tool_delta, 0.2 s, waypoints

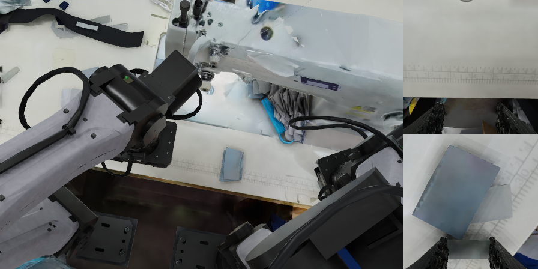R 328 694 111, 14 99 5, 32 0 -95, 35. L -21 643 159, 5 100 3, 99 -5 -14, 44. Camera 708, 11 95 28, 99 -12 0

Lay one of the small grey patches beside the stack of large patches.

R498501500500499500497 L509462499502495506499
